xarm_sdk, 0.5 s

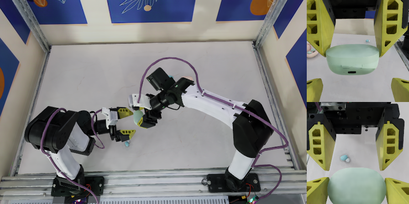R 227 59 158, -12 69 -71, 99 15 -2, 60. L 217 88 127, 15 -99 -2, -99 -15 2, 73. Camera -179 -1 959, 51 0 -86, -2 -100 -2
right.set_servo_cartesian([227.0, 59.2, 158.1, -178.3, -44.5, 97.2])
right.set_gripper_position(548)
left.set_servo_cartesian([216.5, 88.4, 127.3, 126.8, -88.2, -28.4])
left.set_gripper_position(666)

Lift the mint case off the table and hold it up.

right.set_servo_cartesian([226.6, 57.3, 158.0, -178.5, -44.4, 97.3])
right.set_gripper_position(505)
left.set_servo_cartesian([224.8, 68.5, 130.9, 123.8, -89.1, -24.8])
left.set_gripper_position(671)
